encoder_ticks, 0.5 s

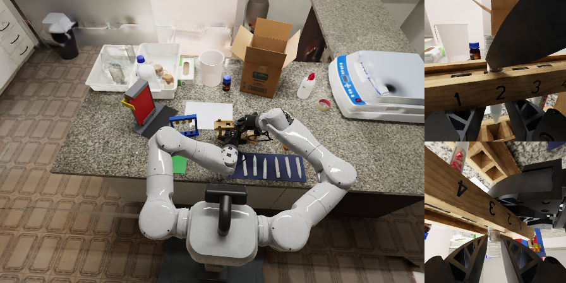R joints 6 -41 -7 -90 -101 -36 -21, 554 -47 157, 40 65 -64, -85 53 0, 16. L joints -9 -80 35 -102 -109 -31 73, 554 -46 92, 96 -11 -26, -12 -99 0, 31. Camera -166 30 1079, 54 3 -84, 8 -100 1
2112,1586,1968,1021,904,1639,1804,16,1947,1139,2444,884,809,1694,2874,31

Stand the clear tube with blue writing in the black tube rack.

2160,1581,1988,1032,921,1585,1781,0,1939,1142,2446,856,816,1685,2899,32
